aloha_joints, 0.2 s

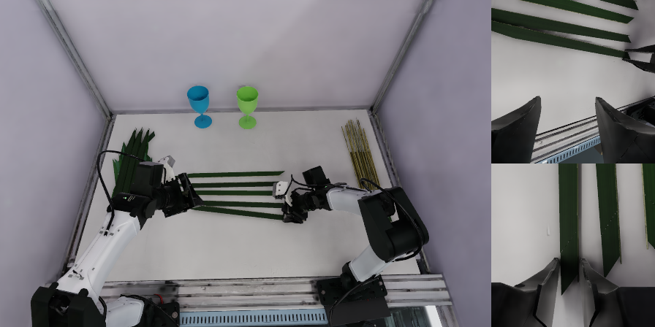R joints 12 92 37 -13 -41 -52, 259 -161 21, 15 70 -70, 96 -27 -6, 21. L joints -20 74 56 -35 17 -30, 272 137 174, 45 -48 -75, -4 -85 52, 56. Camera -132 26 985, 54 -7 -84, -14 -99 -1
[-0.349, 1.291, 0.975, -0.606, 0.305, -0.531, 0.63, 0.212, 1.605, 0.645, -0.219, -0.708, -0.912, 0.23]

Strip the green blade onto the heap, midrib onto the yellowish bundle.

[-0.401, 1.315, 0.932, -0.446, 0.332, -0.651, 0.63, 0.260, 1.418, 0.634, -0.201, -0.673, -0.532, 0.18]
